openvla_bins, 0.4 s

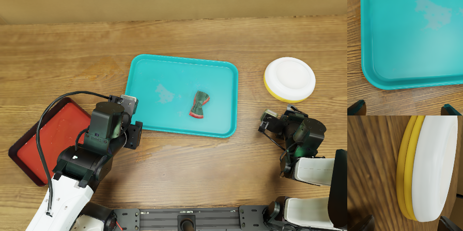R 387 -12 784, 22 -64 74, 13 -73 -67, 41. L -126 20 658, 15 -31 94, 97 23 -8, 55. Camera 788, -1 -33 -94

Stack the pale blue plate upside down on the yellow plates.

128 128 128 128 128 127 113 127 128 128 129 129 128 152
